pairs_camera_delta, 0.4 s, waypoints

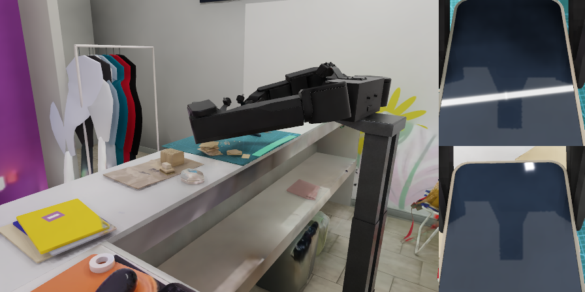R 83 -87 1468, -54 75 -39, -74 -19 65, 73. L 44 -73 1428, 54 39 75, 74 20 -64, 72. Camera 441, 0 -96 -29

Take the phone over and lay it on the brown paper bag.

R: position x=+0 y=-1 z=+0 grip=+27 | L: position x=+0 y=+0 z=+0 grip=-41
